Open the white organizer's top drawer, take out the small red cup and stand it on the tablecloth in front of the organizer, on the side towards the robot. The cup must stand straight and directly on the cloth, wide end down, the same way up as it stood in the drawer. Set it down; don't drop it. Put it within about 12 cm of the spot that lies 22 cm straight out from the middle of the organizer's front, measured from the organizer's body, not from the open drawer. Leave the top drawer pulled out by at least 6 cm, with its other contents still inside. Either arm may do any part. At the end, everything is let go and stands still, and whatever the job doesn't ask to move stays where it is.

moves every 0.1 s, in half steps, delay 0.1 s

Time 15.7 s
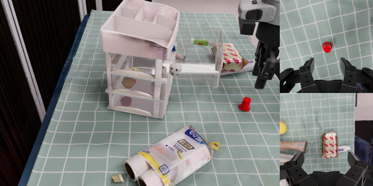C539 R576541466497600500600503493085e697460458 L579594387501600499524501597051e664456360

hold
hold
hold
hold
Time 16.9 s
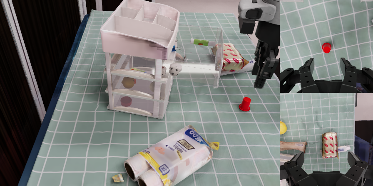C539 R576541466497600500600503493085e697460458 L579593388500600499524501597051e664457360

hold
hold
hold
hold
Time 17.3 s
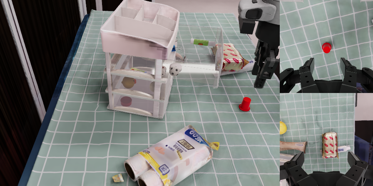C539 R576541466497600500600503493085e697460458 L579593388500600499524501597051e664457360

done
